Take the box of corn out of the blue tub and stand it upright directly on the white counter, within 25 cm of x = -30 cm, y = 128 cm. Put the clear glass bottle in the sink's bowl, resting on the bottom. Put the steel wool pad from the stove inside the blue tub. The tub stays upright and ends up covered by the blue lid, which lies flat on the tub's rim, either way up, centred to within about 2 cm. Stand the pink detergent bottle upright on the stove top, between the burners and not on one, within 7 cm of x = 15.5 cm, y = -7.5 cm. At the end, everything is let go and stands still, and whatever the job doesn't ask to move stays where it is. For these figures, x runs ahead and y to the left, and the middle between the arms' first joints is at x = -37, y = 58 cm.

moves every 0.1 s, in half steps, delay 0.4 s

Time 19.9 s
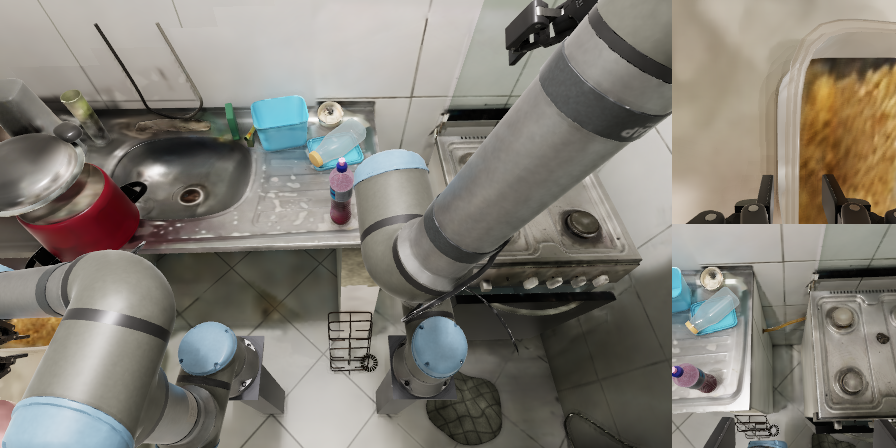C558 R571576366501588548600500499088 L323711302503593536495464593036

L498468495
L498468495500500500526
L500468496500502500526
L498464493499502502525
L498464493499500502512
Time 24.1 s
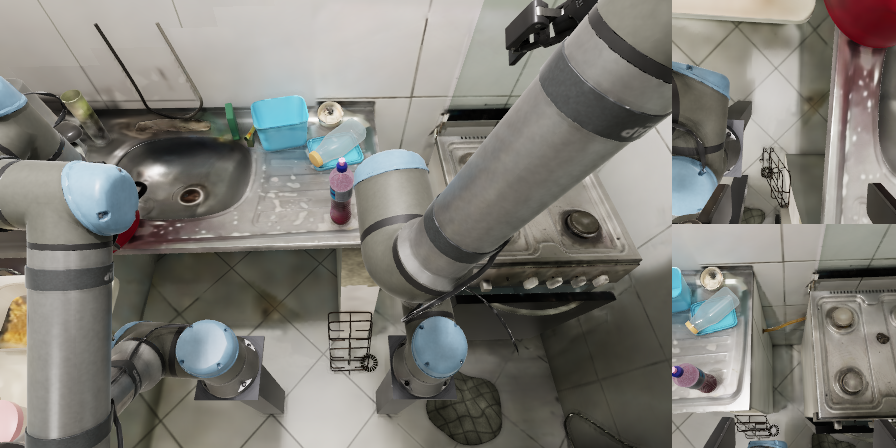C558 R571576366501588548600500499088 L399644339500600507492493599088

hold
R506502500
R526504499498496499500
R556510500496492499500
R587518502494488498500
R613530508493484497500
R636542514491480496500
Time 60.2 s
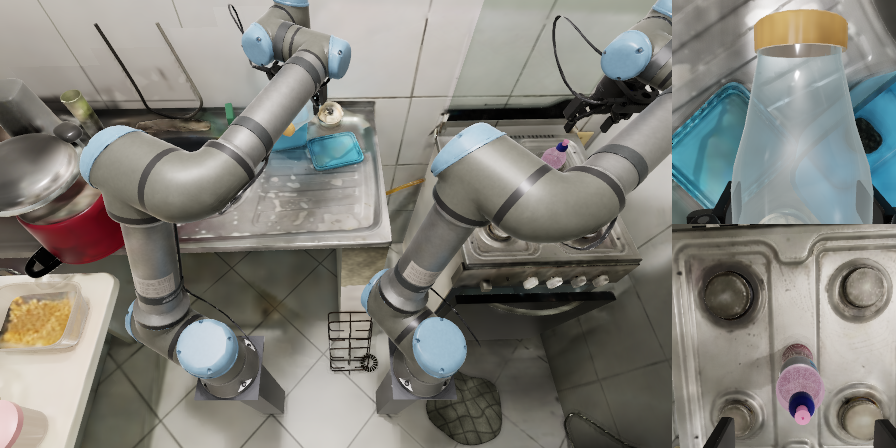C558 R656666423500600500400500500088 L471678459500600499408501538077

L282488426498404499490
L310490421498414499490
L347492425498428499490
L387494439498444499490
L432498459498466499490
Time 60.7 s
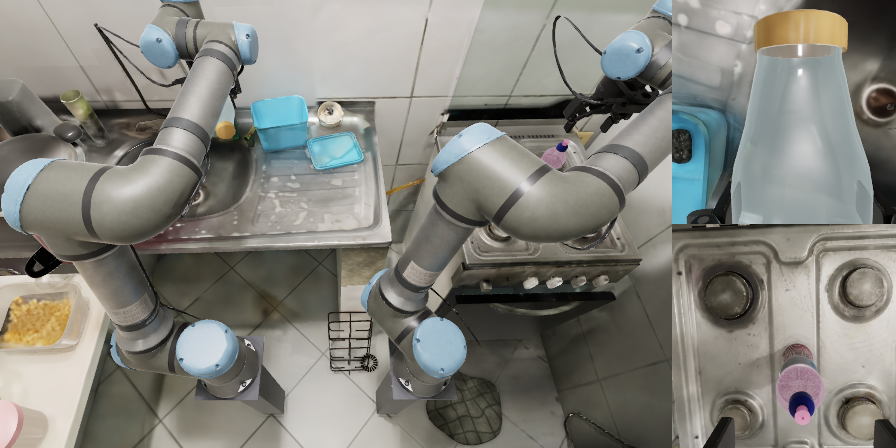C558 R656666423500600500400500500088 L419674452502600497406501466077

L471500480498486499490
L493502495
hold
hold
hold
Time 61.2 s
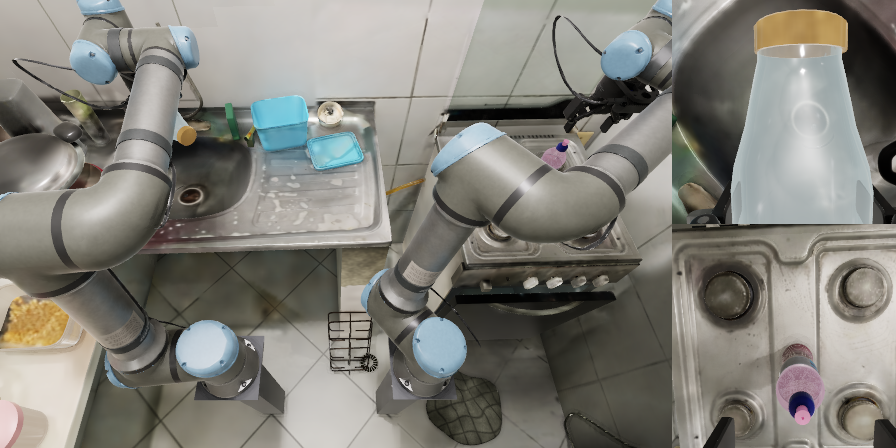C558 R656666423500600500400500500088 L385672437504600498438501422077

hold
L499516504
L498554512
L498606523
L498652523
L498680516
L499692502
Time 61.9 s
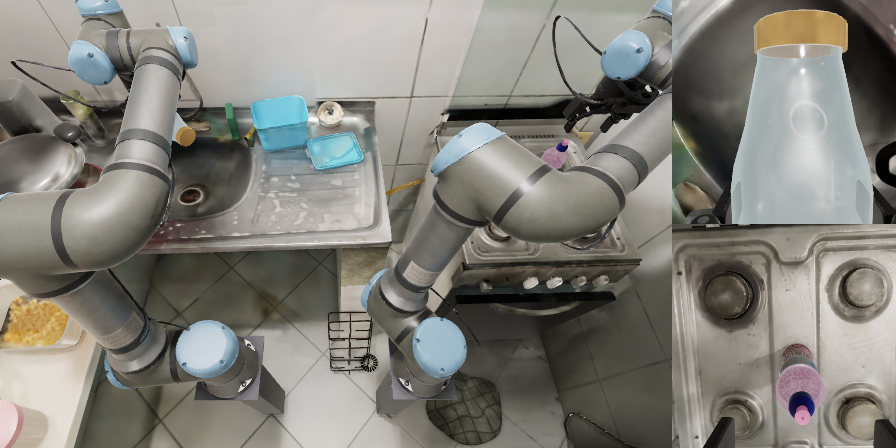C558 R656666423500600500400500500088 L385672437504600497438500421077

L502688490
L502668477
L504632474
L502584479
L502538490
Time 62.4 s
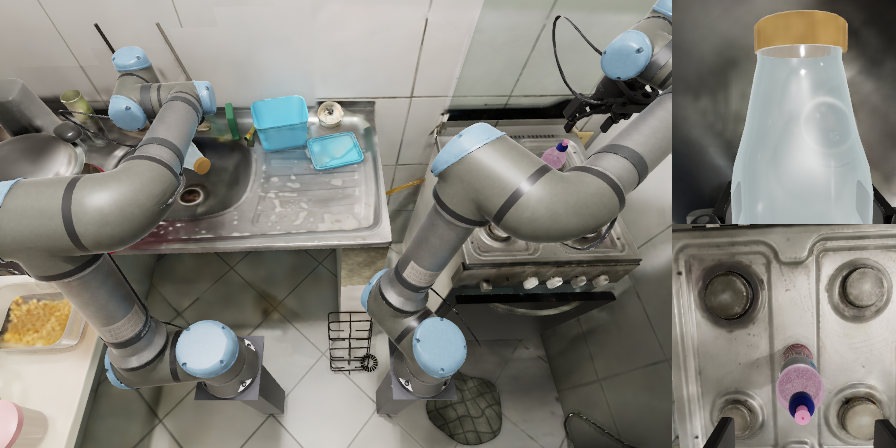C558 R656666423500600500400500500088 L384710441504600498438500421077

L501512496
hold
hold
hold
hold
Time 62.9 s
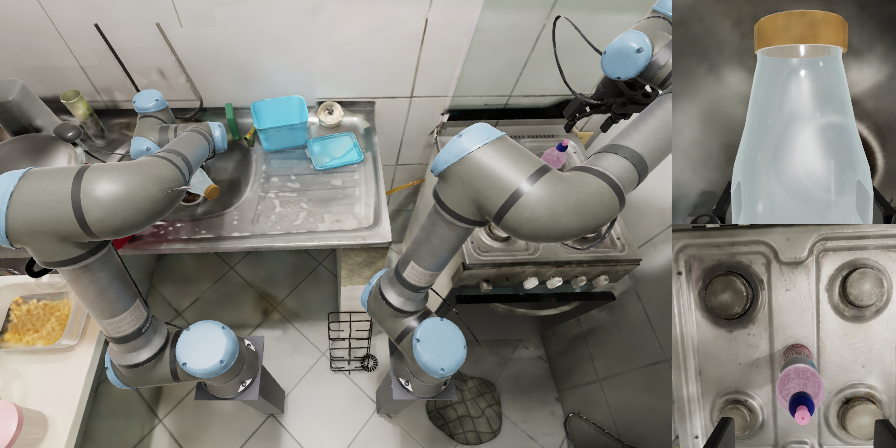C558 R656666423500600500400500500088 L385732437504600497438500421077

L500512500
L500524500
L500524500
L501518498
L500512500
L500510500500500500514
L500504500500500500512
L501500498500500500512
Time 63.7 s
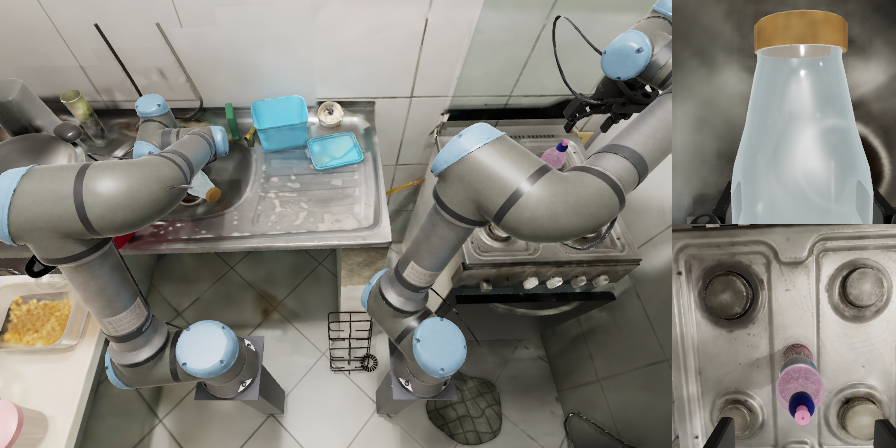C558 R656666423500600500400500500088 L385735437504600497438500421077

L501500498500500500506
hold
hold
hold
hold
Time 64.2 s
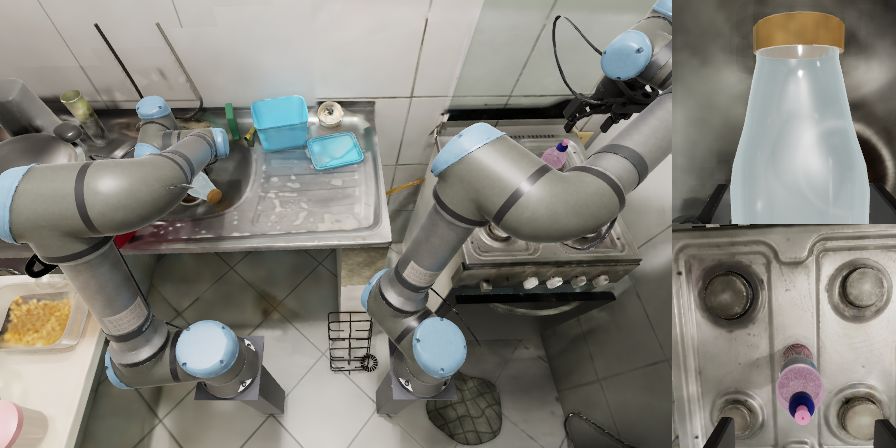C558 R656666423500600500400500500088 L385737437504600497438500421088

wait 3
L499488502
L497476501
L497466501
L497466501
L497466503
L497478503
L497478501
L499474502
L497466501
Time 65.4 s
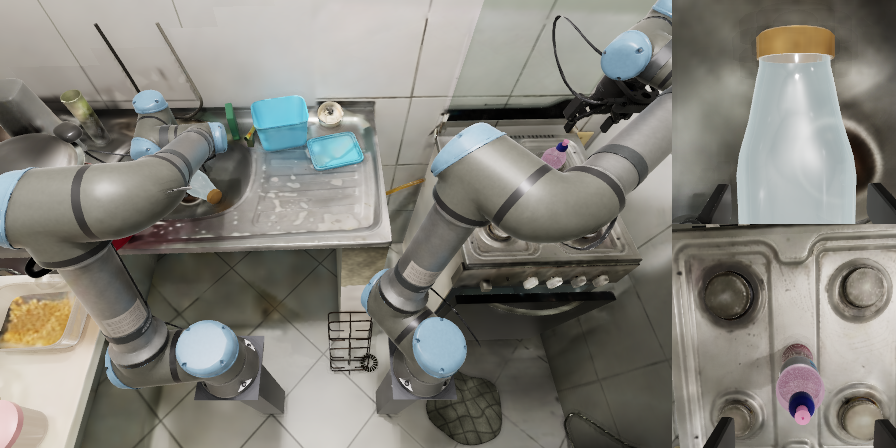C558 R656666423500600500400500500088 L385731437504600497438500421088

L497466503
L497466501
L499476502
L499490502
hold
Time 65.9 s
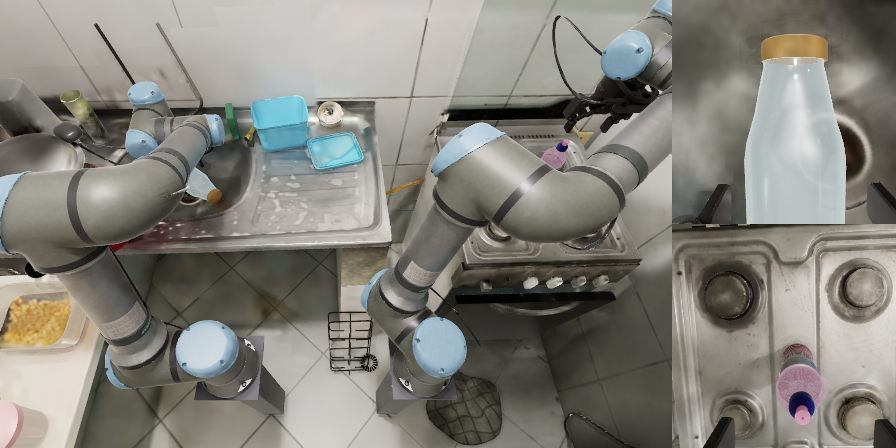C558 R656666423500600500400500500088 L385726437504600497438500421088

hold
L508496501500504500500
L532488502500516500500
L568476501500536500500
L604464498502554501500
L631456489502570501500
L650450479502580501500
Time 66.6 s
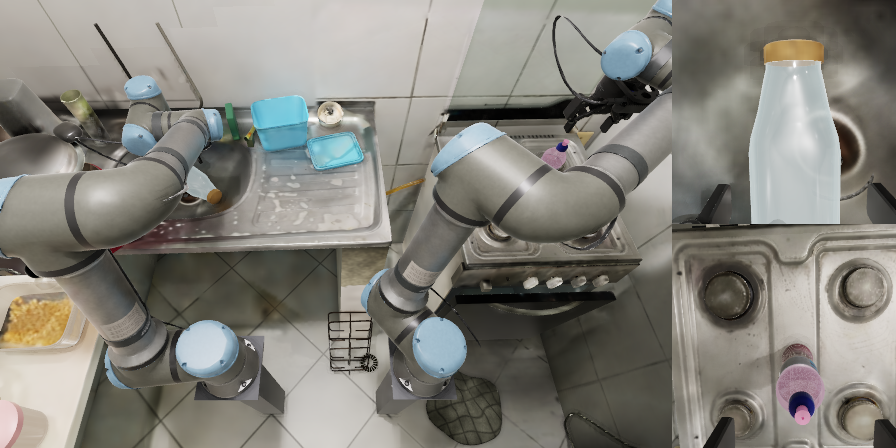C558 R656666423500600500400500500088 L385722437504600497437500422088

L660448470502588501500
L662446458502592501500
L658448448502594501500
L647450437502592501500
L633456434503588499500
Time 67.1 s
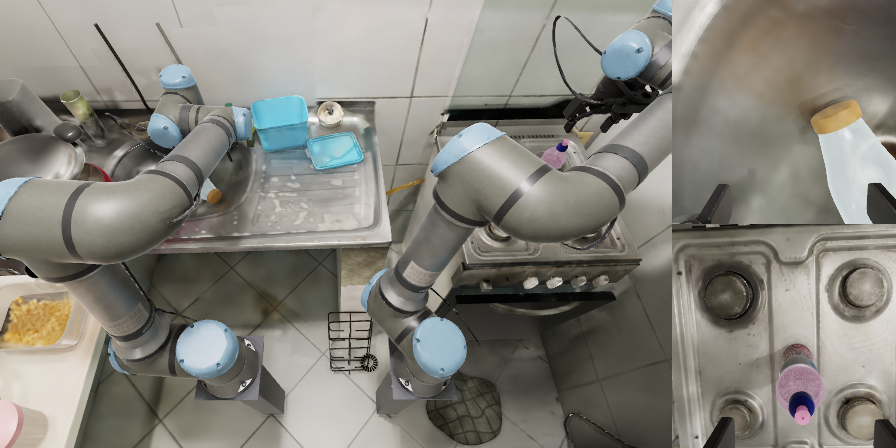C558 R656666423500600500400500500088 L412712435502600497408501462088

L613462437503578499500
L591470443502566501500
L566478453500550500500
L538488470500532500500
L516496487500514500500
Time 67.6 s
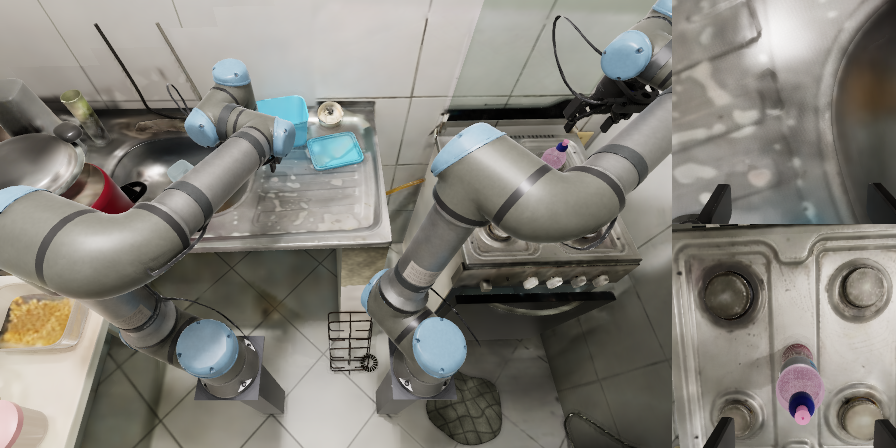C558 R656666423500600500400500500088 L447701422501600498406501533088

L504500495
hold
hold
hold
hold
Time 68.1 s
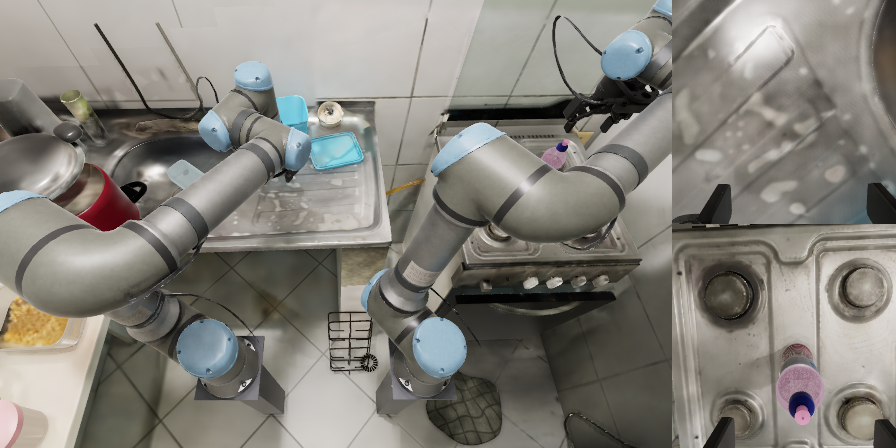C558 R656666423500600500400500500088 L458697415501600499420501560088

L516502513500508500500
L564508546500530500500
L627518586500558500500
L679534608502578501500
L697548605503582499500
L679554585503574499500
L625544553500550500500
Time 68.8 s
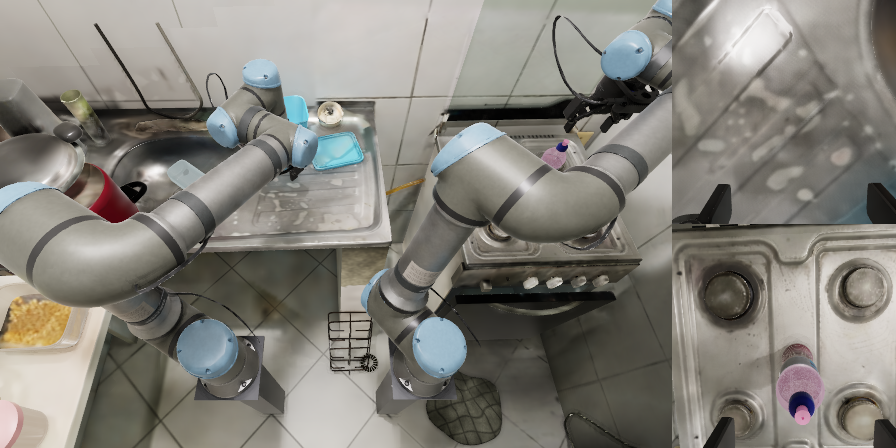C558 R656666423500600500400500500088 L465698419500600499427501568088

L560522523500524500500
L517506507
hold
hold
hold
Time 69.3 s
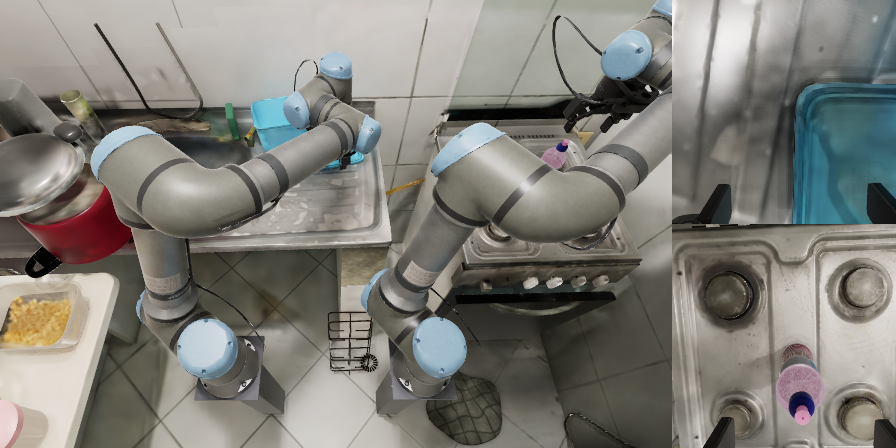C558 R656666423500600500400500500088 L502707438500600500472500596088

L501512503500500500462
L500524504500500500462
L500534506500500500464
L500534506500502500481
L500532506
L499528502
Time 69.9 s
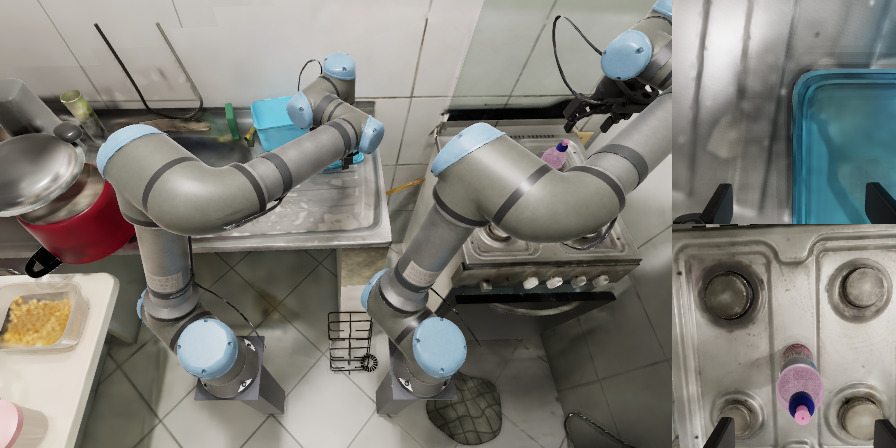C558 R656666423500600500400500500088 L503708439500600500473500596078

L497526501
L498516499499500502460
L500500500500500500460
L500500500500500500460
L496498494497500501467
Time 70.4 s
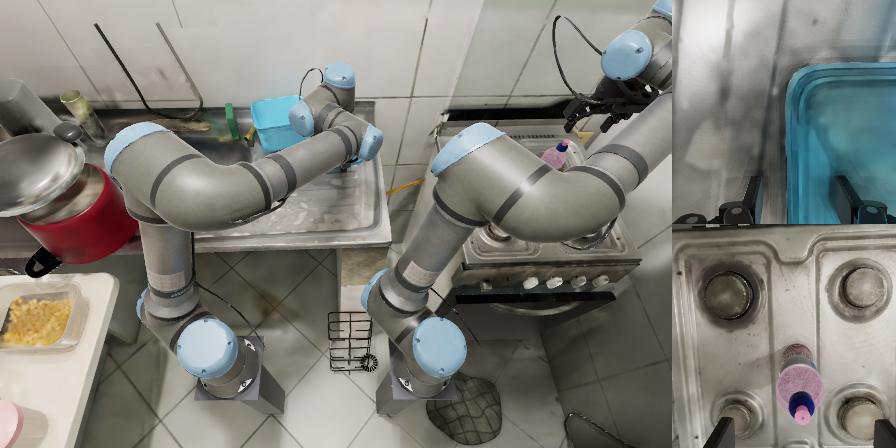C558 R656666423500600500400500500088 L503714440500600500474500597051

L495500496497500501482
L494498498497500501492
L496498499500500500492
L500498500500500500492
hold
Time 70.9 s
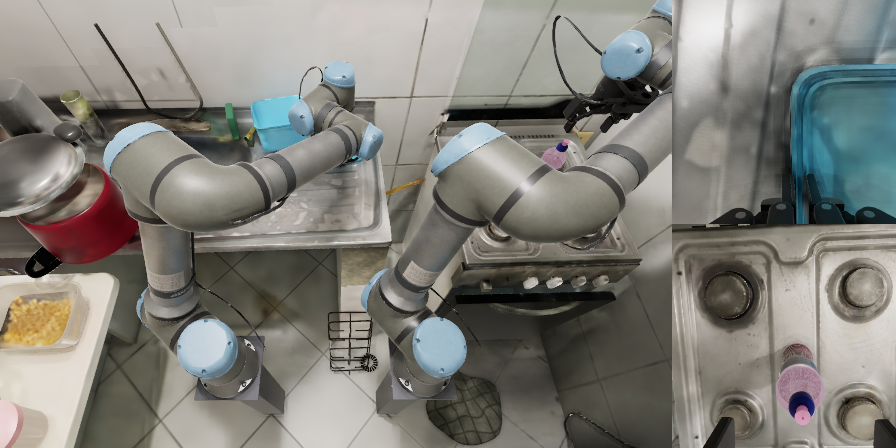C558 R656666423500600500400500500088 L503714440501600501474499597009

hold
hold
hold
L505490498
L510480495
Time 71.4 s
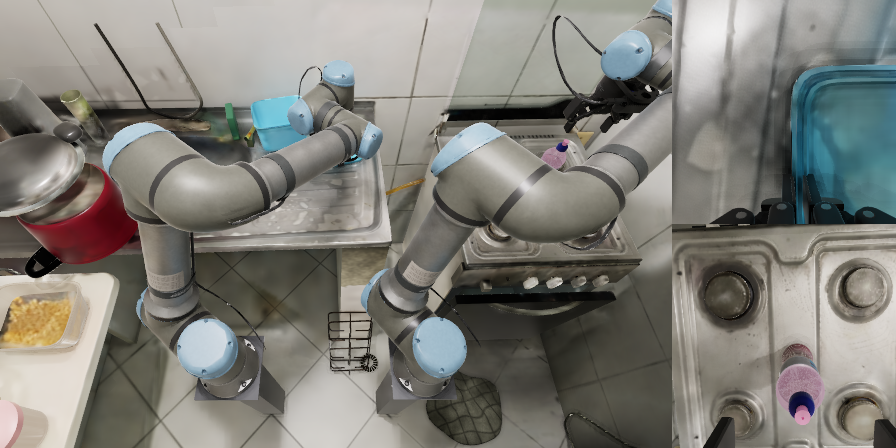C558 R656666423500600500400500500088 L502713440500600500474500597009

L513470494
L513466494
L512466492
L512468492
L512468492
L510474495
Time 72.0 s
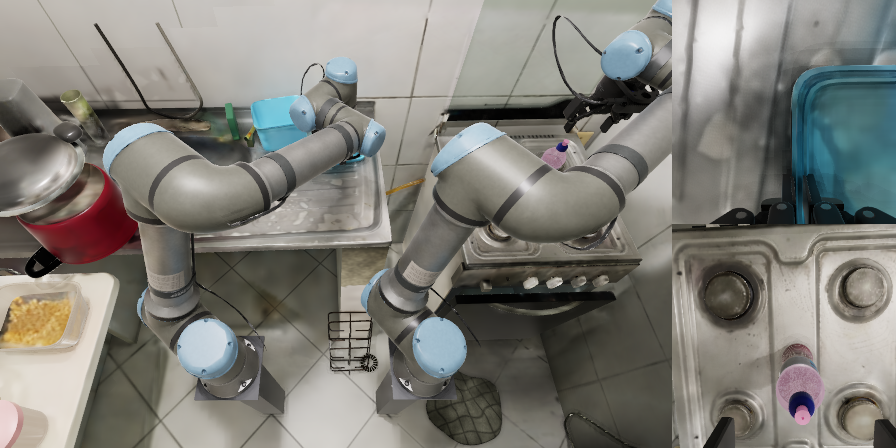C558 R656666423500600500400500500088 L504710439500600500474500597009

L506472496
L503470499
L503464499
L503464499
L503464497
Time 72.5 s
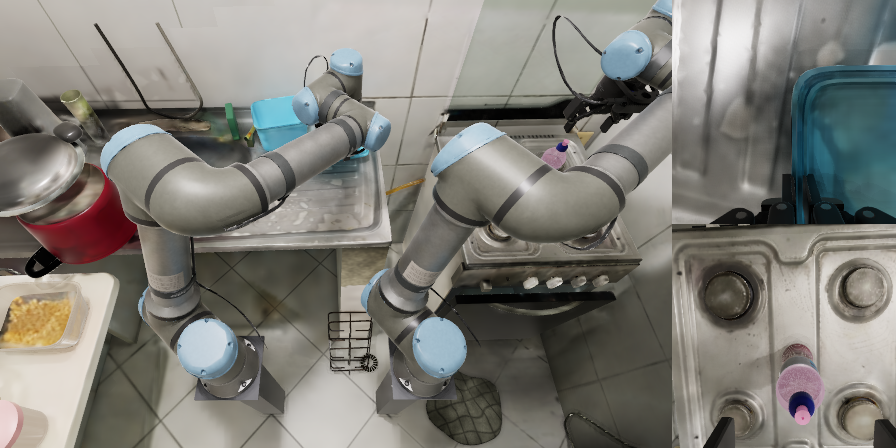C558 R656666423500600500400500500088 L507704438500600500474500597009

L503464497
L503464499
L503472499
L502472501
L500470500
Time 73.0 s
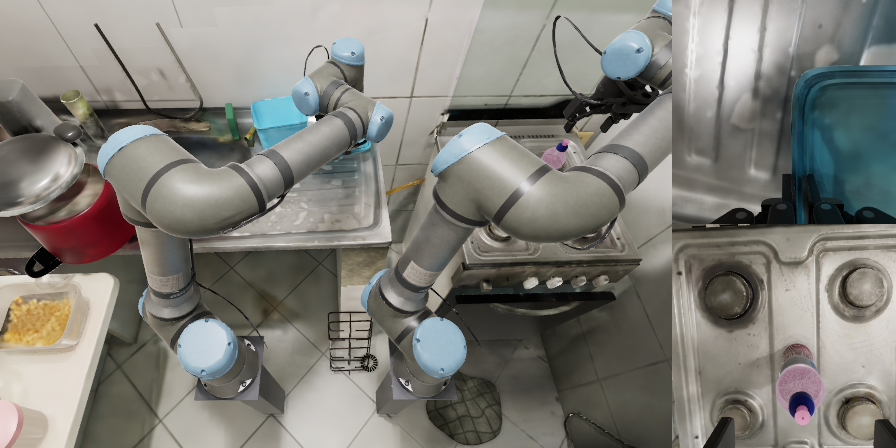C558 R656666423500600500400500500088 L507697437500600500474500597009

L500462500
L498464499
L500464500
L500464500
L500464500
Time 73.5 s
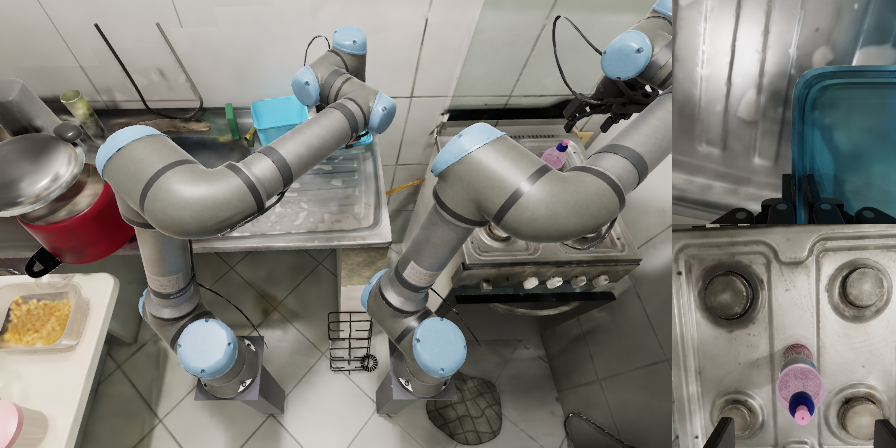C558 R656666423500600500400500500088 L508690437500600500474500597009

L498472499
L498484499
L498492499
L500496500
hold
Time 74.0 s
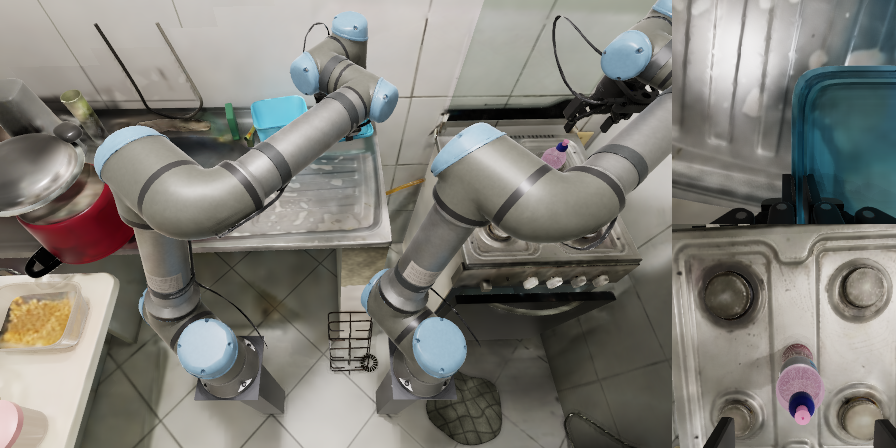C558 R656666423500600500400500500088 L508683437500600500474500597009

hold
hold
L456500530
L356500588500504500492
L260502630
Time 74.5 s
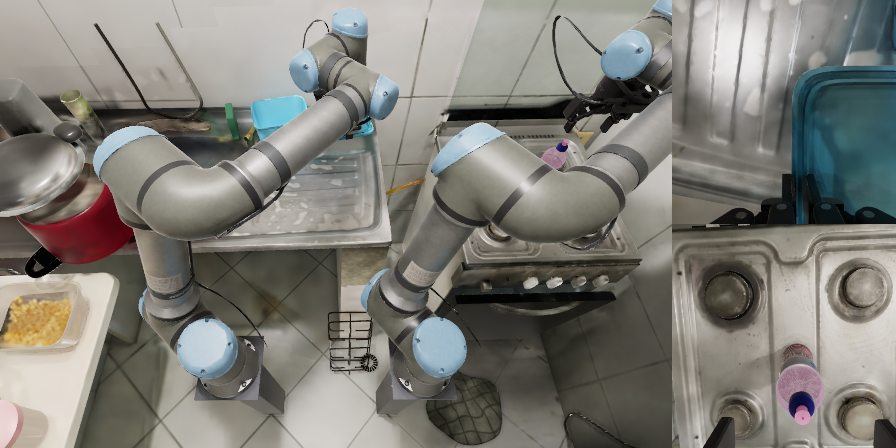C558 R656666423500600500400500500088 L508682437500600500474500597009

L321506591
L376506553500502500492
L454504519
L464504514
hold
L502504501
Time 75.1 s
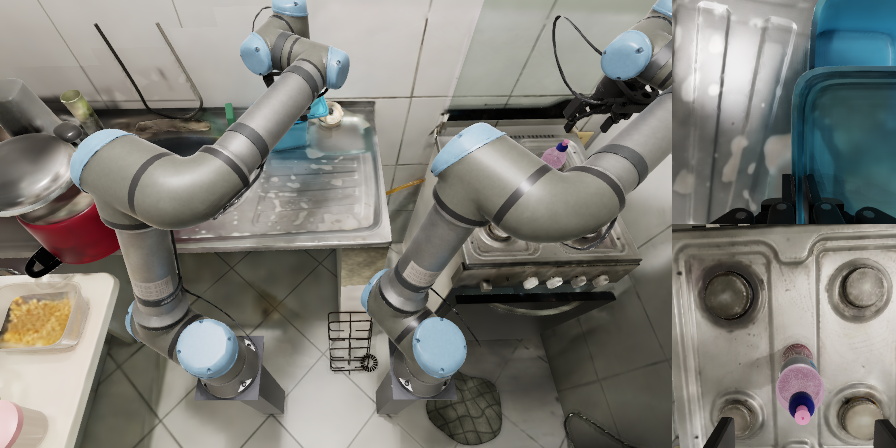C558 R656666423500600500400500500088 L475681455500600500476500597009

L500504500
L500504500
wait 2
L489506496
L480508492
L469508490500502500492
L469504490
L468506490
L469504490
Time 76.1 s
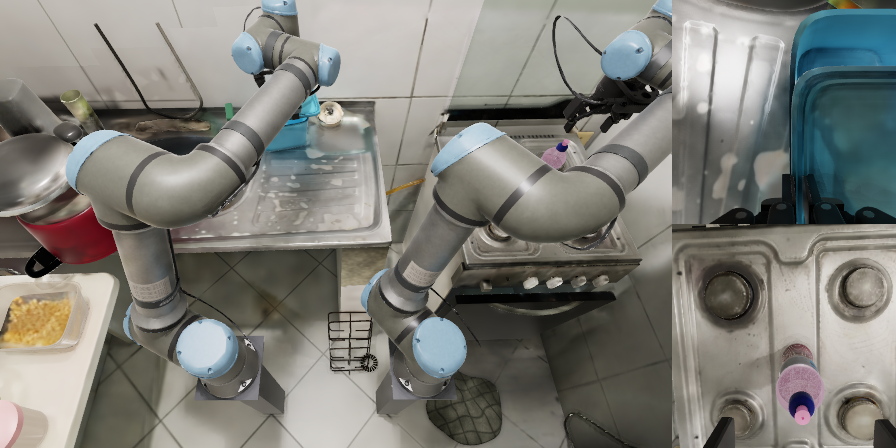C558 R656666423500600500400500500088 L469682456500600500477500597009

L477502493
L487506495
L494510498
L498508499501502498527
L498500499501502498527
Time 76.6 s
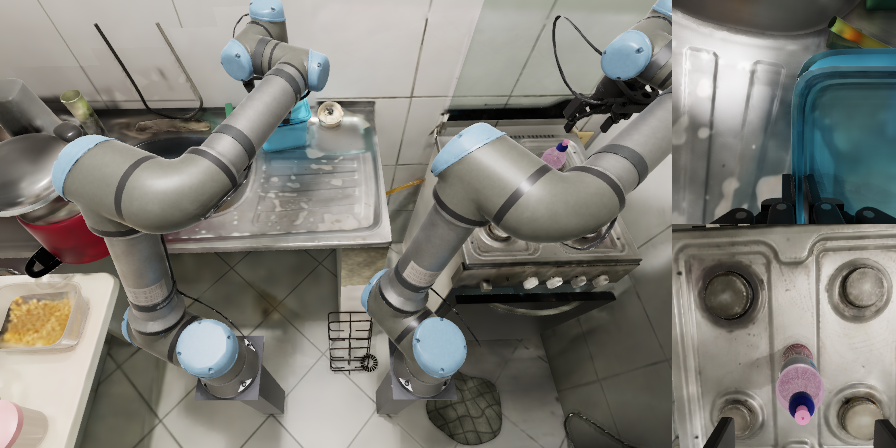C558 R656666423500600500400500500088 L463684454500600500478500597009

L498498499500502500527
L498496499500500500515
hold
hold
hold
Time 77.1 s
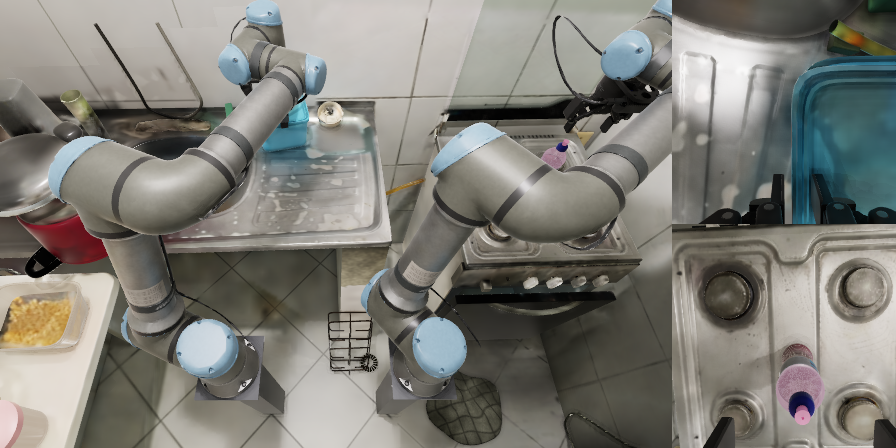C558 R656666423500600500400500500088 L461686454501600500478500598021

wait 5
L501488498
L501476498
L501468496
L501468496
L501468496
L501476498
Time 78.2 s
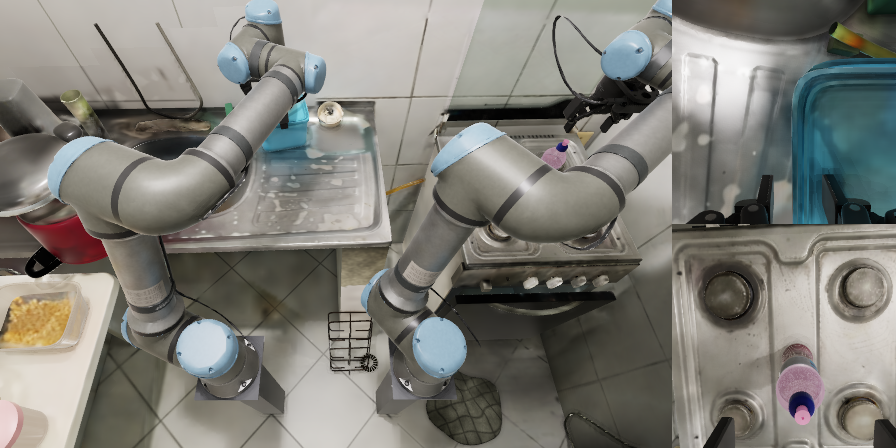C558 R656666423500600500400500500088 L461685454501600500478500598036

L501478492500500500527
L501478486500500500527
L501472481500500500525
L503472482500500500513
L503472482
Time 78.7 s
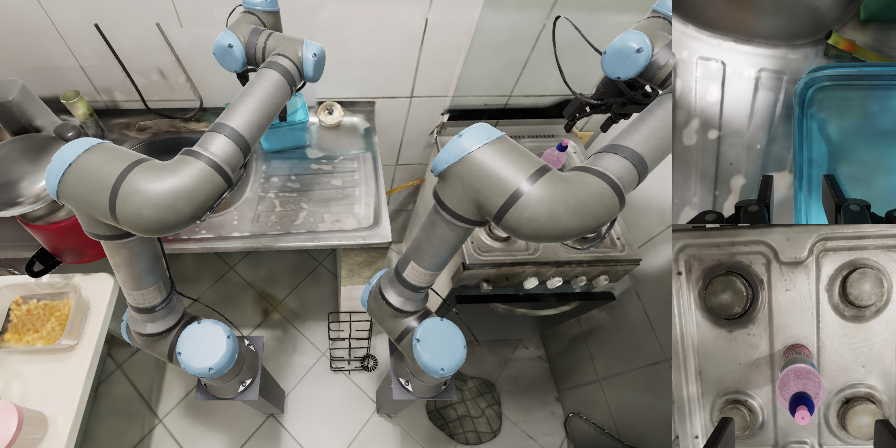C558 R656666423500600500400500500088 L461678453501600500479500598037

L503480486
L501480486500500500525
L502478484500500500525
L501474481500500500524
L501474481500500500511
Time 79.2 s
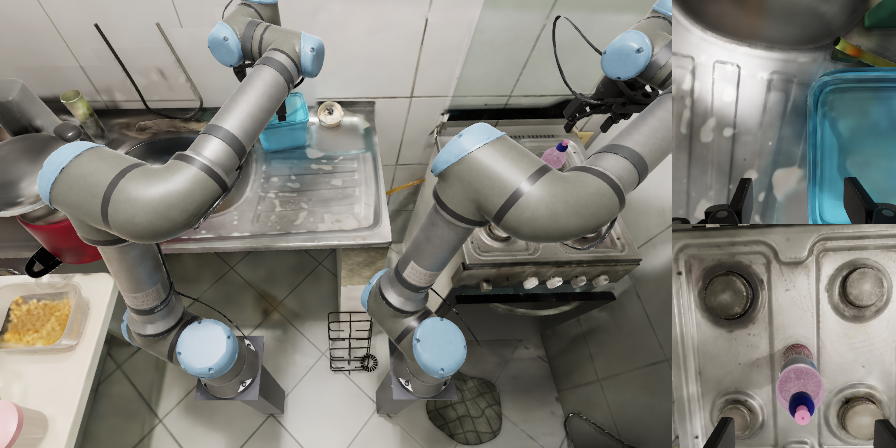C558 R656666423500600500400500500088 L461672449501600500479500598063

L501474481
L501480486
L501490492
hold
hold
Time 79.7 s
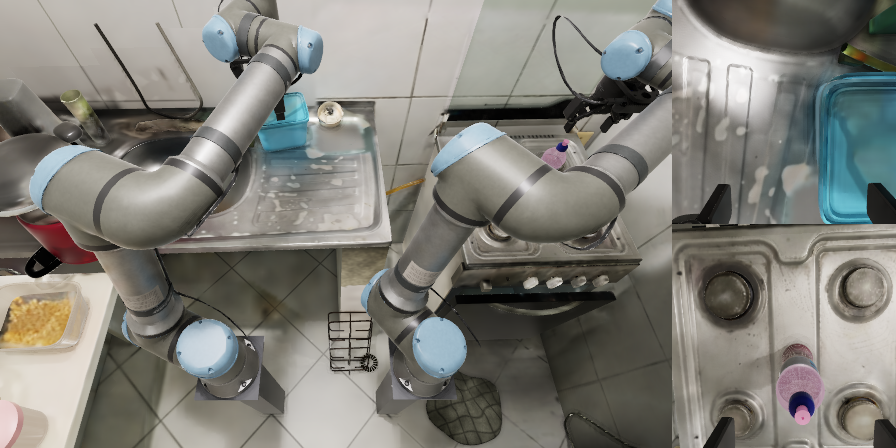C558 R656666423500600500400500500088 L461667445501600500479500598088

hold
hold
hold
hold
hold
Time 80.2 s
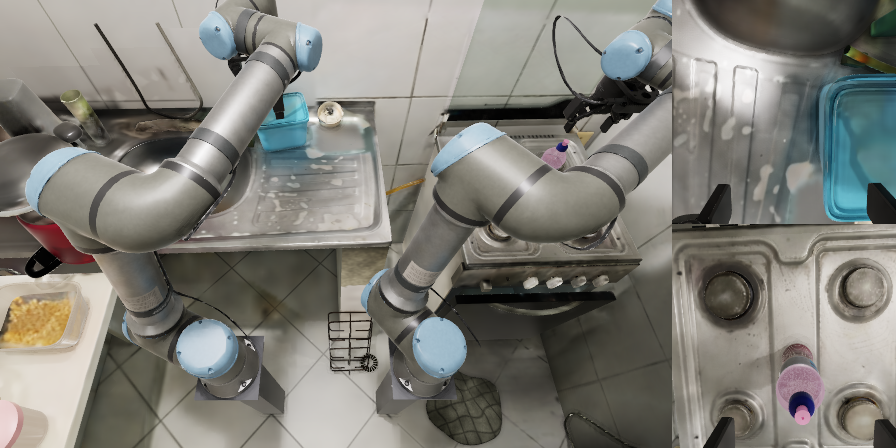C558 R656666423500600500400500500088 L461665444501600500479500598088

hold
hold
hold
hold
hold
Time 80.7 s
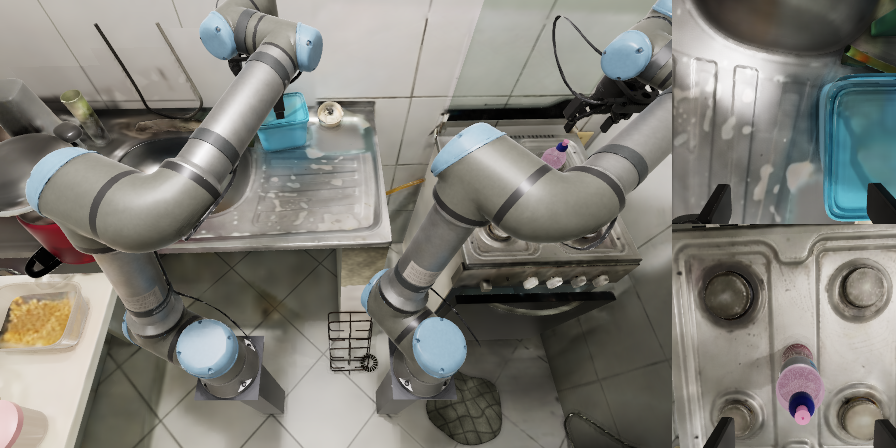C558 R656666423500600500400500500088 L461665444501600500479500598088

hold
hold
hold
hold
hold
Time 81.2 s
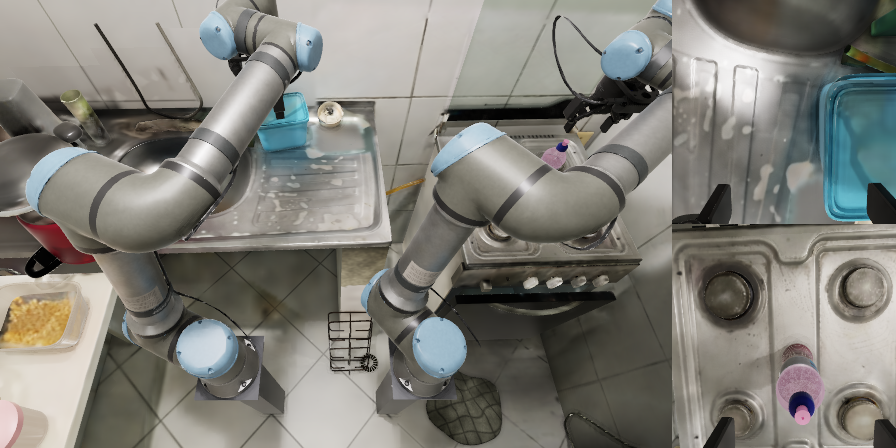C558 R656666423500600500400500500088 L461665444501600500479500598088

done
